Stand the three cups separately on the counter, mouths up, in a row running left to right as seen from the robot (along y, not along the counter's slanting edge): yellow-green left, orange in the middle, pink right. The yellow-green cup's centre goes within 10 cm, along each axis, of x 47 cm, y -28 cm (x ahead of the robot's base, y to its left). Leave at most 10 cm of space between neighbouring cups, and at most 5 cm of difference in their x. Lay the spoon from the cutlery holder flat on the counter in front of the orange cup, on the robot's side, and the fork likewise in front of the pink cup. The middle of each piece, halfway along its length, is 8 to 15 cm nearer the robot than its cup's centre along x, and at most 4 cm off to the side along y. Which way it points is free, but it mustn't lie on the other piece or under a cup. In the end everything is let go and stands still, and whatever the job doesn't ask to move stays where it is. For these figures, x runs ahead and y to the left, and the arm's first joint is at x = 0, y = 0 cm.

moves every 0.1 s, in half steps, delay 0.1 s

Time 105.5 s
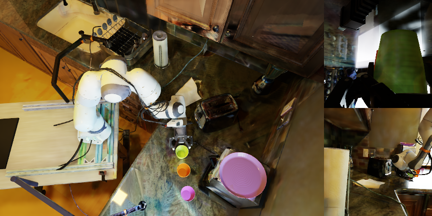C562 R529814328507551414600502510079e448688378

R496482529
R493456552
R491410553
R487370544
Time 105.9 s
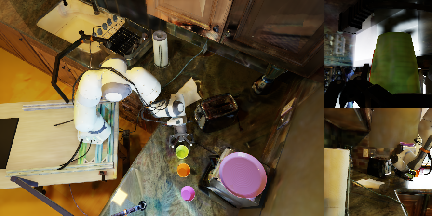C562 R530812331510550414599501511087e447688379

R482348526503502503460
R477344511506502504460
R469388503507502506461
R467436502506502509471
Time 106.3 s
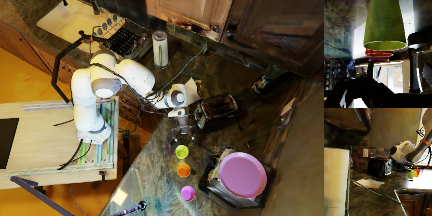C562 R532793335511549413599498511071e438681380

R467476504506502509481
R472496505504502509490
R476502505504502509500
R480498504503502507500
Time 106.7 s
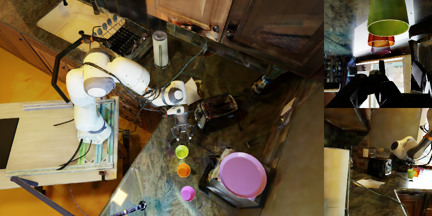C562 R530788335511549414599498511046e433678379

R486496503502502506500
R490492502
R493494498
R497496497
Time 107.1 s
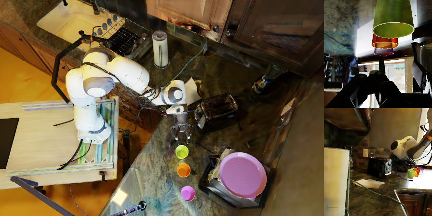C562 R529788336509550414599501511046e432678379

hold
hold
hold
hold
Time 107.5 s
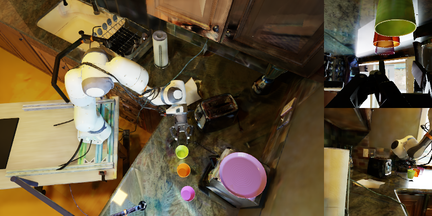C562 R528787335508551414599501510046e431677378

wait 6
R503502503e500500500
R504504509503498503500e500500500
R503508518505494507500e499500503
R503512531508492510500e497500503
R502514544510488515500e496498506
R502518559514484518500e494498507
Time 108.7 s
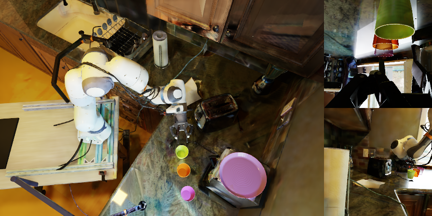C562 R528788338509552415599504513046e431677379

R502518572515480522500e490496508
R501518585518476525500e488496509
R499516595519472527500e485494510
R496516605521468531500e481492512
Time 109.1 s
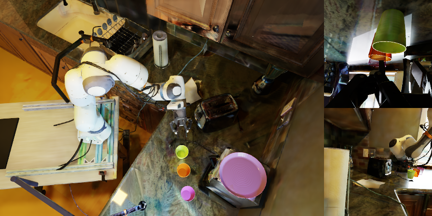C562 R528792348510560420596514522046e431677380

R493514614521464532500e479492512
R490516622524460534500e479492512
R486514630524458534500e477492511
R480514637525454535500e475490512
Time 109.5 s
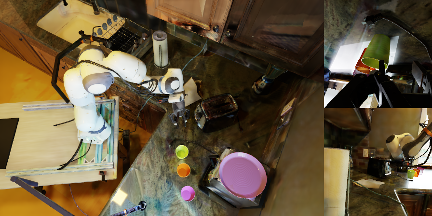C562 R527795366512570430588526541046e429677382

R477512644525450535500e474490510
R473510650526444535500e472490511
R468506654526440535500e469490510
R461502657526438533500e468490511
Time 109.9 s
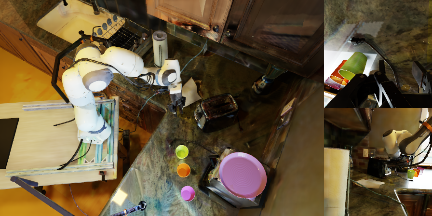C562 R525798386514580441572533562046e427676384

R455498659528436532500e467490509
R450494663527432530500e465490509
R448490662526430528500e464490508
R443486662527428524500e464490508
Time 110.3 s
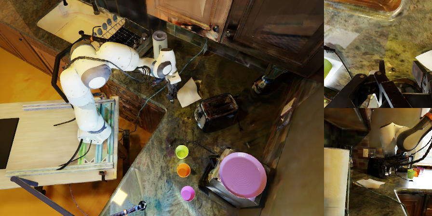C562 R519799414515591461537531587046e423675386

R439482661526426522500e464490506
R433480659526426518500e464490506
R428474655526424516500e463490504
R424472650526424511500e462490502
